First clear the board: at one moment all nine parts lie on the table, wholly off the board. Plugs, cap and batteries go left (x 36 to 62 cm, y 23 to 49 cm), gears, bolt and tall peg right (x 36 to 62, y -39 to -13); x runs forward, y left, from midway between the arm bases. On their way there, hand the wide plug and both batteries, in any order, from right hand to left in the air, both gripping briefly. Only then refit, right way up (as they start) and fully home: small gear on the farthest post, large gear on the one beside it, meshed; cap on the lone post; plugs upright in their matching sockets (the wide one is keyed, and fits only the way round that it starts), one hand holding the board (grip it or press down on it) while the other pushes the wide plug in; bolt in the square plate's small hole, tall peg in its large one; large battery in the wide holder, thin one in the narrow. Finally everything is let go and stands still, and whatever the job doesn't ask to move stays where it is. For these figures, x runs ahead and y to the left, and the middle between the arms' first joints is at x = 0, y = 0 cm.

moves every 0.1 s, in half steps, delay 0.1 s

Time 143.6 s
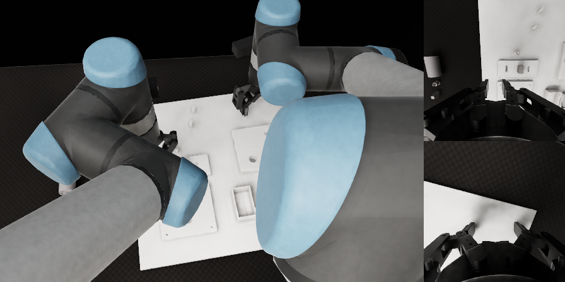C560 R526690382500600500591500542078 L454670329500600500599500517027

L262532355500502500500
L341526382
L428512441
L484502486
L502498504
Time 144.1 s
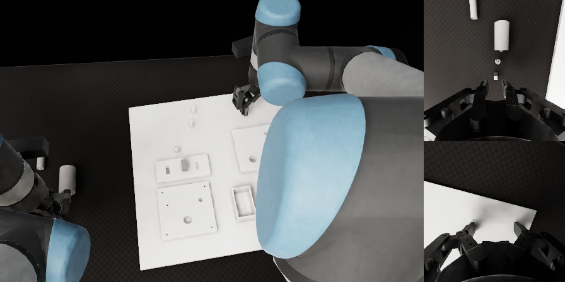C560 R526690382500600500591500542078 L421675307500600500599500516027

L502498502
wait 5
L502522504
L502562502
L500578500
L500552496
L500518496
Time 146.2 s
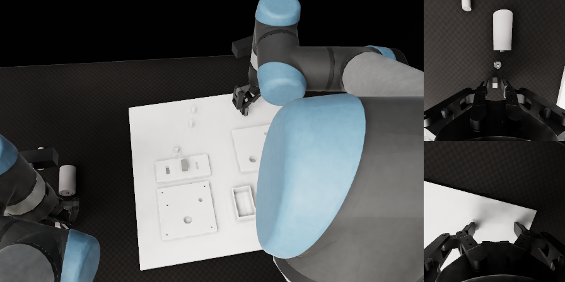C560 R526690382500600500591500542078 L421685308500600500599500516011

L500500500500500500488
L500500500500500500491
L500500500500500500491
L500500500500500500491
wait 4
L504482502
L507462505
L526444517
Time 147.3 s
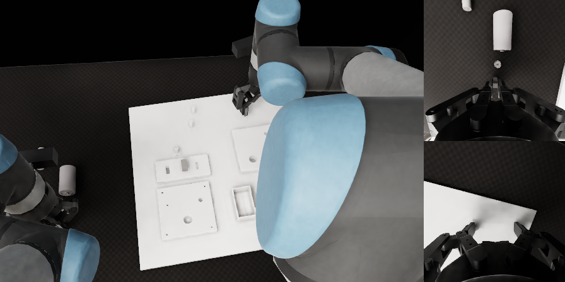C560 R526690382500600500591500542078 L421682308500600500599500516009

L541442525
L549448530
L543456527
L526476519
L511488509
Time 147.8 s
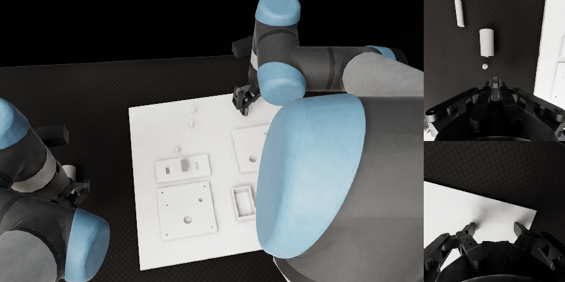C560 R526690382500600500591500542078 L430672313500600500599500516009

L502498502
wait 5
L524500521
L581508566500498500491
L655522615
L710538634
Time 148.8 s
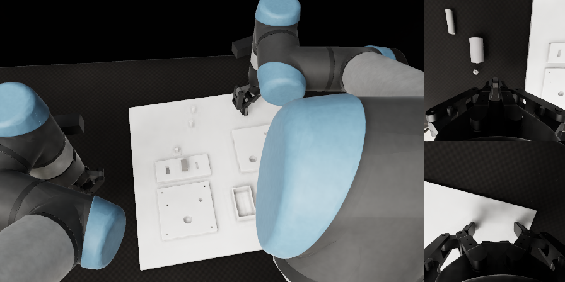C560 R526690382500600500591500542078 L443673323500600500599500517009

L716548616
L663542572
L579524532
L519508506
hold
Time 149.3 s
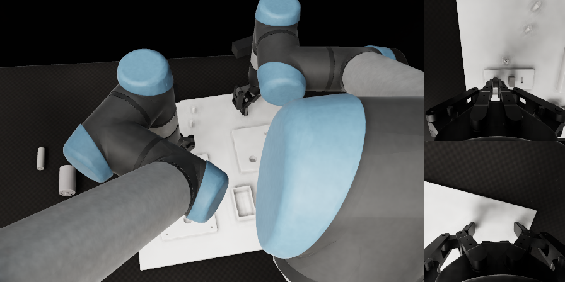C560 R526690382500600500591500542078 L473680339500600500599500516009

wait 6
L500504500
L500504500
L500506500
L500504498
L500504498
L498504498
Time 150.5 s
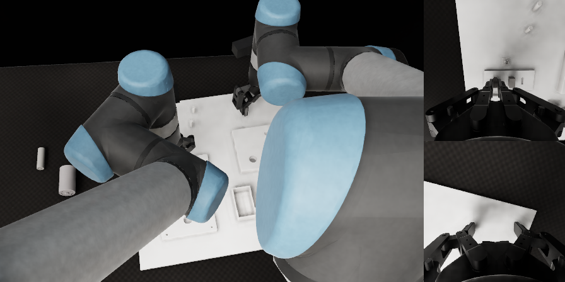C560 R526690382500600500591500542078 L473681339500600500599500517009

L498504498
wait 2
L500502500
hold
L500504500
hold
L500504500
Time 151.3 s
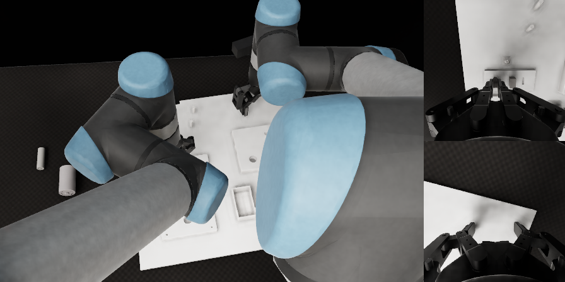C560 R526690382500600500591500542078 L473682339500600500599500517009

L500504500
L500506500
L500506500
L500506500
L500506500
L500506500
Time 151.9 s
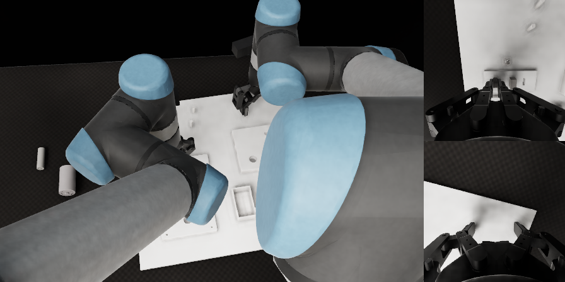C560 R526690382500600500591500542078 L473683339500600500599500517009

L500504500
hold
L500502500
hold
L500504500
hold
hold
L500500500
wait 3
L500500500500500500524
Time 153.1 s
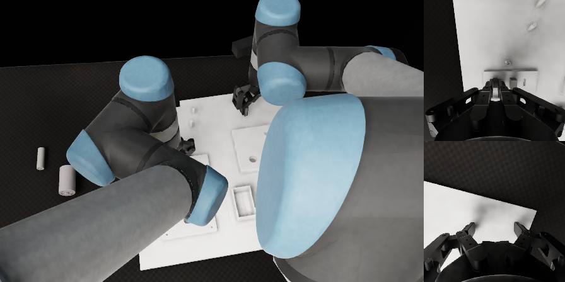C560 R526690382500600500591500542078 L473683339500600500599500517009

L500500500500500500524
L500500500500500500524
L500500500500500500514
hold
hold
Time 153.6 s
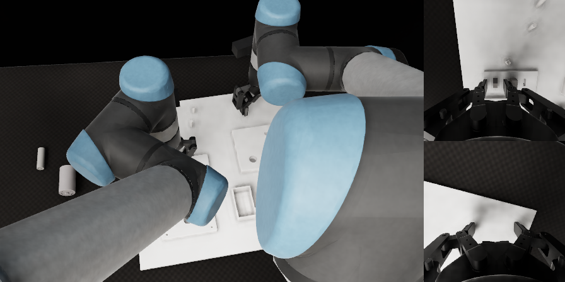C560 R526690382500600500591500542078 L473683339500600500599500517033

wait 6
L500484500
L500468500
L490450503
L479442504
L463440508
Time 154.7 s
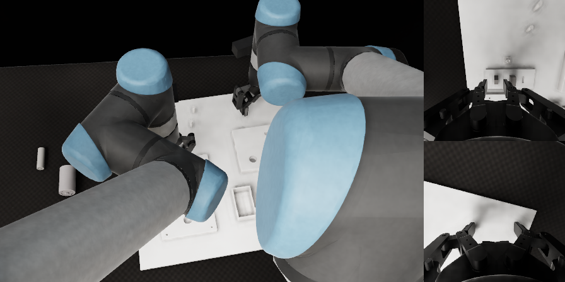C560 R526690382500600500591500542078 L472678339500600500599500517033

L455444507
L455454509
L463462508
L479476506
L491486505
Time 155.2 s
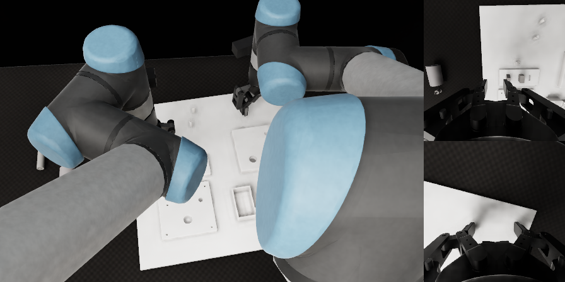C560 R526690382500600500591500542078 L463669340500600499599500517033

L500492502
L500492502
L500494502
L500494502
L500496502
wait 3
R498494500
R498486500
R498476500
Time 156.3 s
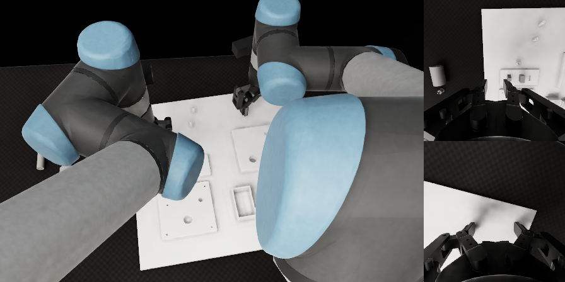C560 R526689382500600499591501542078 L463668340500600500599500517033

R500468500
R500474502
R498484502
R498492504
R498492504
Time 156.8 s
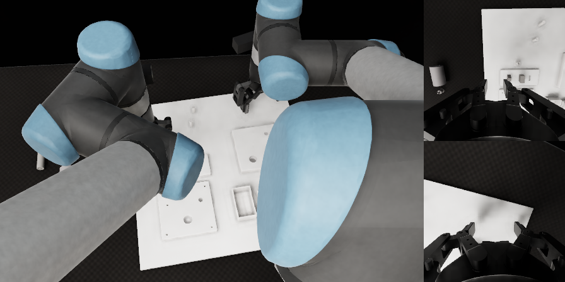C560 R526686382500600499591501542078 L463668340500600500599500517033

R498492504
R498492502
R500494502
R500496502
hold
hold
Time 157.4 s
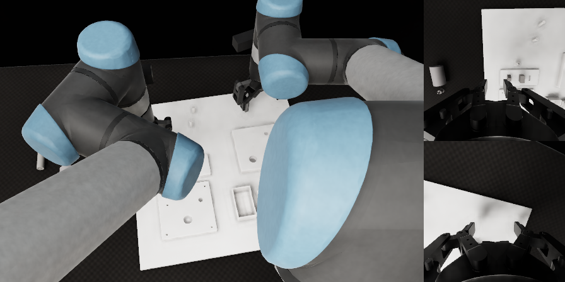C560 R526685382500600500591501542078 L463668340500600500599500517033

hold
R505482495500500500460
R509464489500500500460
R521450474500516500460
R530450465500534500472
R535456460500530500486
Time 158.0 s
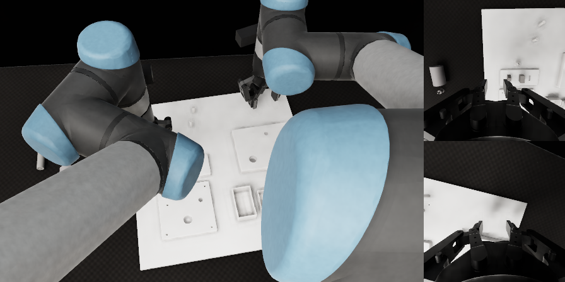C560 R529678378500600500594500534038 L463668340500600500599500517033

R532464466500516500500
R521480478
R511494491
R504502498
R504504498
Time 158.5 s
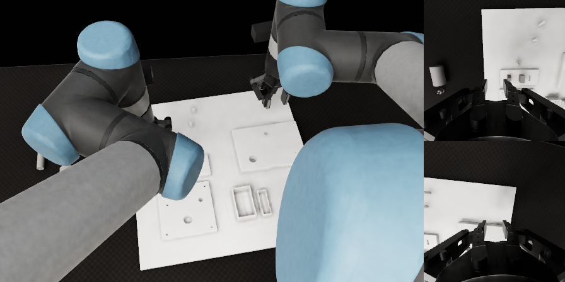C560 R533673374500600500596500528034 L463668340500600500599500517033

R504504498
R504504498
R502502498
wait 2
R518500486
R562500453500504500500
R612500405500510500500
R639502364500514500500
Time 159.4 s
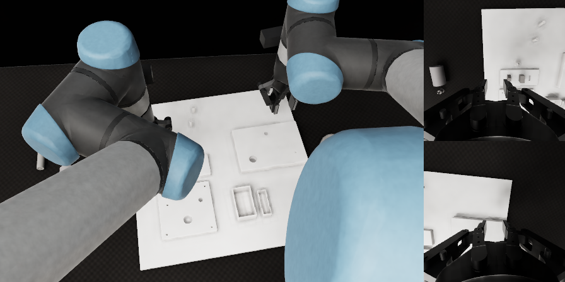C560 R543674366500600499597501525034 L463668340500600500599500517033

R633506345500514498500
R606508356502510498500
R567506397502508500500
R530500453
R507498491
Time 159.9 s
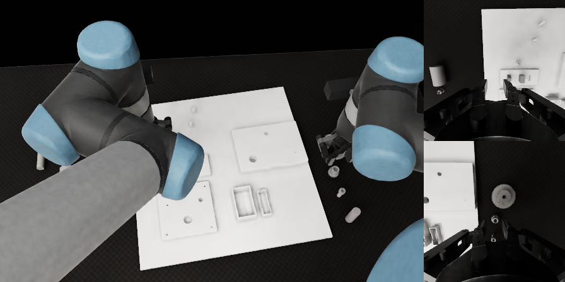C560 R564675339500600500599500517034 L463668340500600500599500517033

hold
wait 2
L475502509
L410512528
L321524545
L253536543
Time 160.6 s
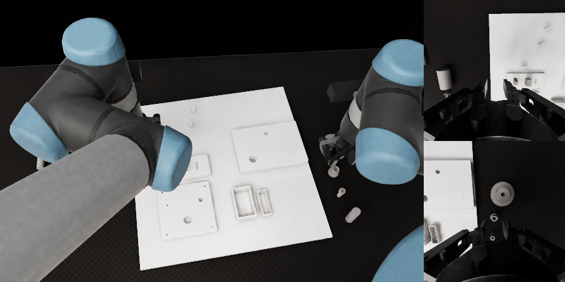C560 R564675339500600500599500517034 L448669344500600500599500516033

L229538526
L256536503
L332526492
L422516493
L482508498
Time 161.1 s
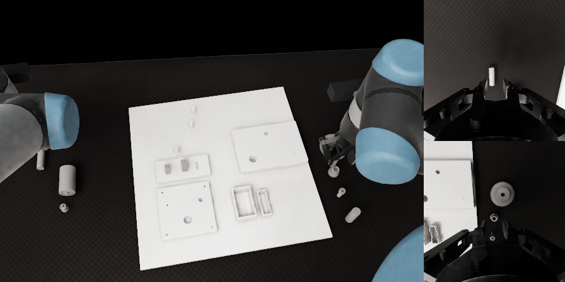C560 R564675339500600500599500517034 L402675346500600500599500517033

L500506500
L500506498
L500504500
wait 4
L500524498
L500564498
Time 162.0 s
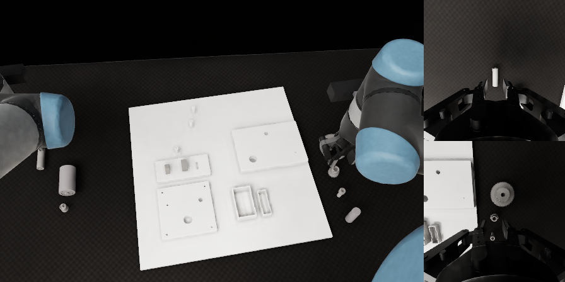C560 R564675339500600500599500517034 L402676347500600500599500517033

L500580498
L500552498
L500516498
hold
hold
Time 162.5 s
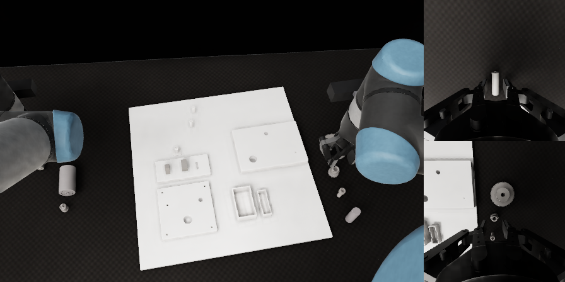C560 R564675339500600500599500517034 L402686346500600500599500517033

hold
L500500500500498500467
L500500500500498500467
L500500500500500500468
L500500500500500500483
L500500500500500500486
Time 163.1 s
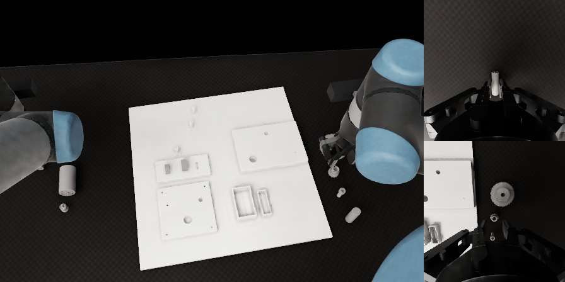C560 R564675339500600500599500517034 L402686346500600500599500517013

L500500500500500500486
L500500500500500500486
hold
hold
hold
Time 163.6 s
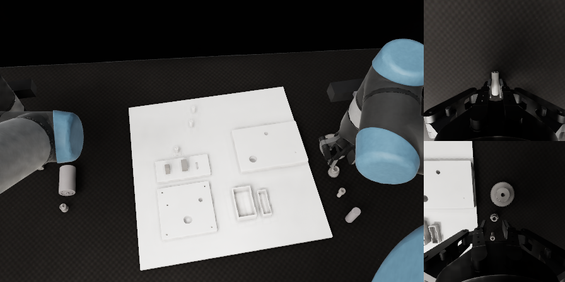C560 R564675339500600500599500517034 L402686346500600500598500517013

hold
L500484500
L500468500
L512452497
L525446497
L539444495
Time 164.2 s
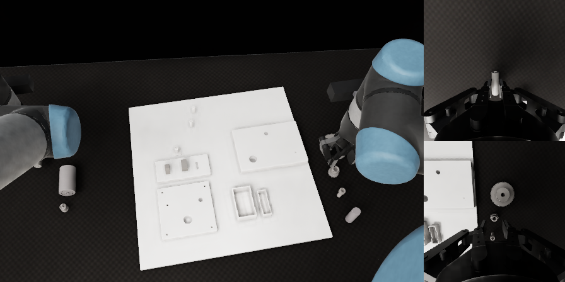C560 R564675339500600500599500517034 L403681346500600500599500517013

L545448493
L543458493
L537466494
L521480496
L510490499
